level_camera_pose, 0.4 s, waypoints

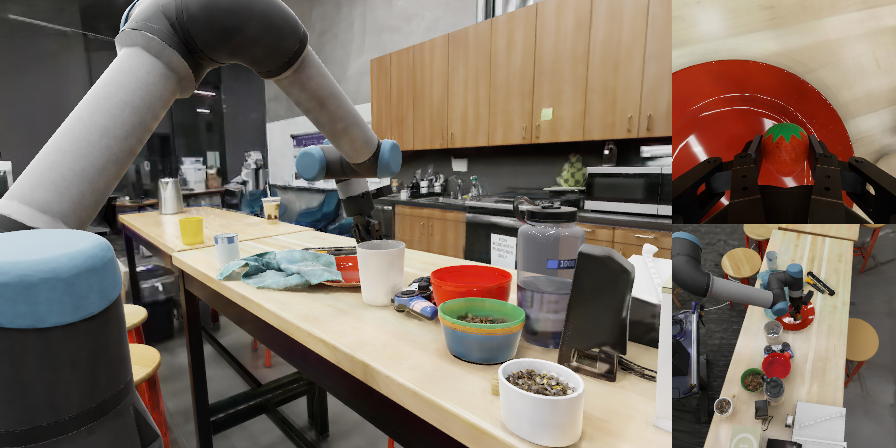R 82 234 981, 25 96 -10, 35 -18 -92, 38. Camera 291, -1 15 99, 100 5 0
R520559495525596490535482408038

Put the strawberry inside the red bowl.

R521548496526596491535482408000
